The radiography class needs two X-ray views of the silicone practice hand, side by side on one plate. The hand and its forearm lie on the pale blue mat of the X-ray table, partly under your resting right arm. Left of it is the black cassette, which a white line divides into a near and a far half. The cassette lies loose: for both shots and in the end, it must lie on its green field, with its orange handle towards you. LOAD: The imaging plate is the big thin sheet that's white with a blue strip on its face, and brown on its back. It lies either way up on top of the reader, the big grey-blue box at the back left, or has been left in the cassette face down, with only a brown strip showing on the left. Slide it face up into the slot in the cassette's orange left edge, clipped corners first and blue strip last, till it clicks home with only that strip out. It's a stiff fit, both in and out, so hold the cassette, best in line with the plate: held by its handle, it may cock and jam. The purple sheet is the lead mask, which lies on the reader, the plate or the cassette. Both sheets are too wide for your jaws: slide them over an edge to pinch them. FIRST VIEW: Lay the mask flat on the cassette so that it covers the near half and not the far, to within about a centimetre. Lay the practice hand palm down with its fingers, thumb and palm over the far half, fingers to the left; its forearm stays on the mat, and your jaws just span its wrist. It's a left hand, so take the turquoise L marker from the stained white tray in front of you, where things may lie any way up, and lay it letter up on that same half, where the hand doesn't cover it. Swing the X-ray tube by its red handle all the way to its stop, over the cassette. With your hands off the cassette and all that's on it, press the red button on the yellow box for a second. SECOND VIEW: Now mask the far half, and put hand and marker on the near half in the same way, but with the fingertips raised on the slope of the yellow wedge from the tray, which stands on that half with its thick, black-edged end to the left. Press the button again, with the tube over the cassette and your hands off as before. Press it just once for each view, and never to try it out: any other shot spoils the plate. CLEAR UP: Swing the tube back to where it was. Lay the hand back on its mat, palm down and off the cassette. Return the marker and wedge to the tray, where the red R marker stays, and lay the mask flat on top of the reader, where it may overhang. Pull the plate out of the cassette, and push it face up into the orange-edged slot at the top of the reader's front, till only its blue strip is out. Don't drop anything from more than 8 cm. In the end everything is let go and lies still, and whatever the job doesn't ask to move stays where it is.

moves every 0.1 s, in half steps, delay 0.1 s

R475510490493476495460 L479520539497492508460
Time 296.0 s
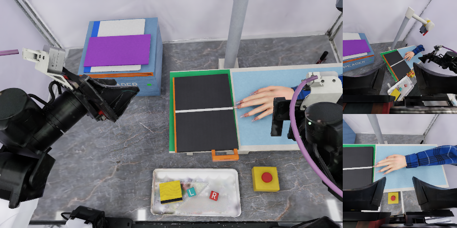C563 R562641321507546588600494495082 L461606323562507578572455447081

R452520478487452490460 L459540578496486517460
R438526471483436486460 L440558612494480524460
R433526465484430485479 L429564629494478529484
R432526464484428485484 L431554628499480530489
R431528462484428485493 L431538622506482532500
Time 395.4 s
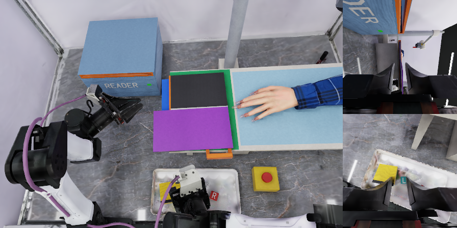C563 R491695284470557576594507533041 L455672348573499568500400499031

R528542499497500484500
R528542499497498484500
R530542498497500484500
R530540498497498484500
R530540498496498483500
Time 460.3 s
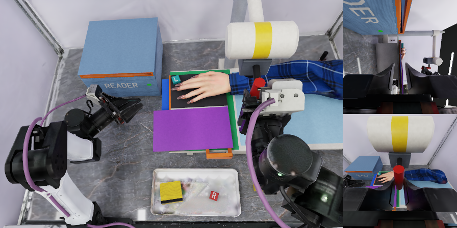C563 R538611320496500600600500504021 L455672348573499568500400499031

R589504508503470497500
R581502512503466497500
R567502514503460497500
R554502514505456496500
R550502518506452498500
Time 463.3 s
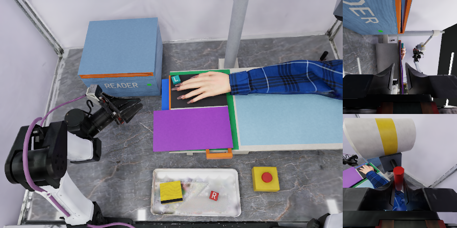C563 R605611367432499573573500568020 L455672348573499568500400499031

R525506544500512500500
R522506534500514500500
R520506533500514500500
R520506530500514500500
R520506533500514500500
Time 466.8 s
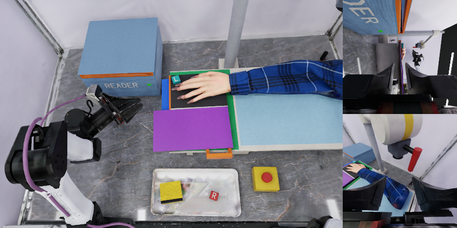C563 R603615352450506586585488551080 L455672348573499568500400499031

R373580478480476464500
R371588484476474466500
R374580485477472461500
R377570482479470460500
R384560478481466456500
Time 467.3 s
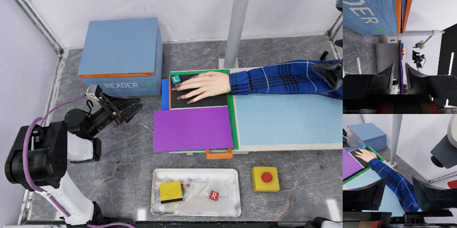C563 R574628351435526571568479570080 L455672348573499568500400499031

R392550479483464456500
R406552483482464455500
R412560481481464456500
R419560482479462457500
R423558484479462457500
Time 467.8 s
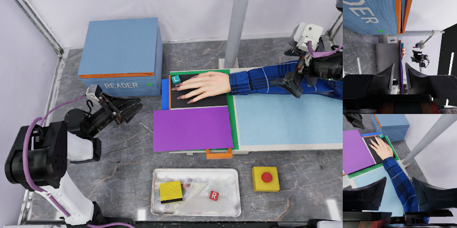C563 R551636350427548549540472587080 L455672348573499568500400499031

R425556493478460459500
R425560496478460459500
R421558510479462463500
R421556518481464466500
R452538509485476476500
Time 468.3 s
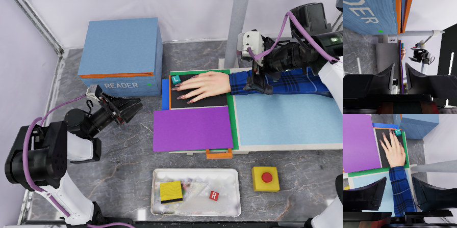C563 R531646355429566523509475596080 L455672348573499568500400499031

R485522495488488484500
R513508478491498489500
R521490482496502493500
R516486488
R515484490
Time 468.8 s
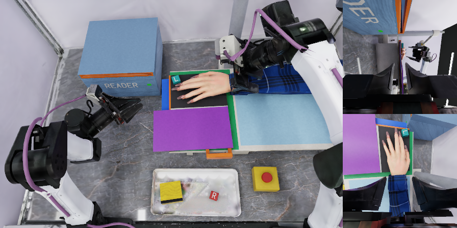C563 R527650355432572515501480598080 L455672348573499568500400499031

R513484491
R510486494
R507488496
R503488497
R500488497
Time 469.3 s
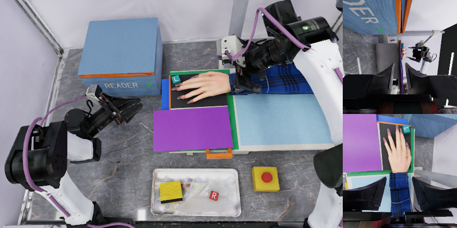C563 R529650354433573515501481598080 L455672348573499568500400499031

R499488498
R499492498
hold
R498504501
R498506501
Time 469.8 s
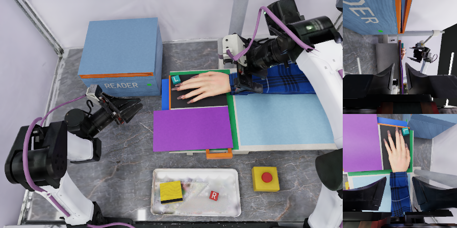C563 R529648354433573517501479598080 L455672348573499568500400499031

R497506503
R498506501
R498506501
R498506501
R498506501
R498506501
R498506501
R498504501
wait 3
R498518510501498502500
R496532520505498503500
R497548521
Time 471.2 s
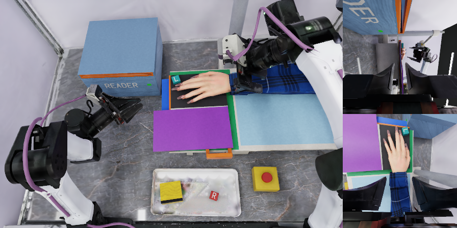C563 R529650354433573516501479598080 L455672348573499568500400499031

R498546520
R498528520508498503500
R499514517508498503500
R498510513505498503500
R500510506
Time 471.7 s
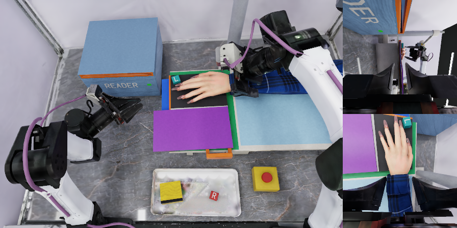C563 R529659357433573516501479598080 L455672348573499568500400499031

R500512503
R500516503501500502500
R501512502
R501504502
hold
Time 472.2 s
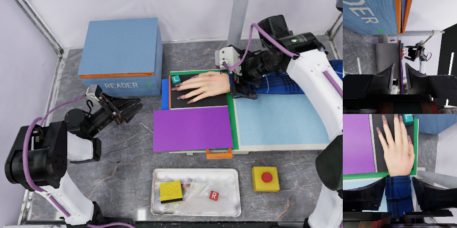C563 R529663357433573516501480598080 L455672348573499568500400499031

R501492502
R501490502
R502492499
R502492499
R500494497
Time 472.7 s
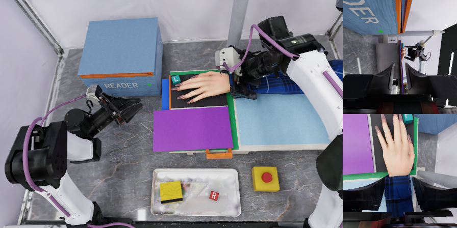C563 R529662357433573517502479598080 L455672348573499568500400499031

R499496498
hold
hold
R499500498498498501470
R499500498498498501470
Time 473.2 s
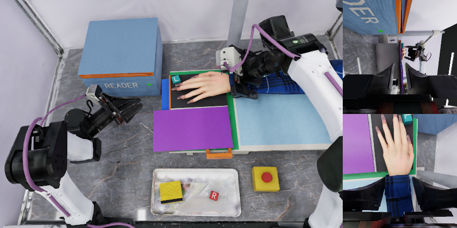C563 R529662357433572517502479598074 L455672348573499568500400499031

R498500501498498501477
R498500501498498501486
R498500501500498500486
R498500504500500500486
hold
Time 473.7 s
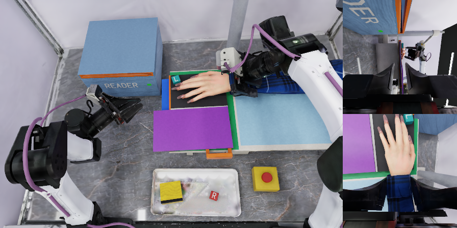C563 R529662356433572516501479598065 L455672348573499568500400499031

hold
hold
R498500504
R498500504
R498500504
R498500504
